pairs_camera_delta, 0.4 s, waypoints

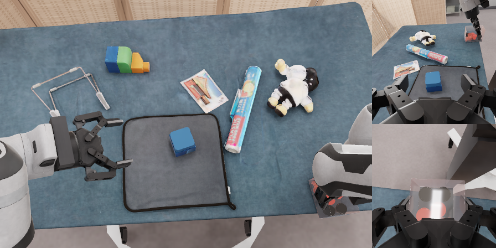R 402 207 793, 7 71 70, -99 16 -6, 74. L -139 40 672, 82 -11 56, 28 93 -24, 85. Camera 872, 0 -38 -93

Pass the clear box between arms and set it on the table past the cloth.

R: position x=-55 y=-35 z=-39 rotation rx=-0.4 ry=-4.5 rz=-10.2 grip=-40 | L: position x=+0 y=+0 z=+0 rotation rx=+0.0 ry=+0.1 rz=-0.1
